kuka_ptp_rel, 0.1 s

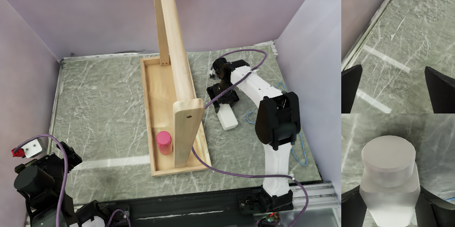R joints 12 133 106 -64 1 -1, 400 -219 24, -1 -1 -100, 22 -98 0, 59. L joints 28 28 30 -28 0 0, 204 414 183, 79 43 -44, 47 -88 0, 86. Camera 46 33 833, 40 -2 -92, -8 -100 -2

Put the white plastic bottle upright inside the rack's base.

R: PTP_REL {A1 0.15, A2 -0.15, A3 0.89, A4 -0.84, A5 0.05, A6 0.14}
R: GRIP(18.6)
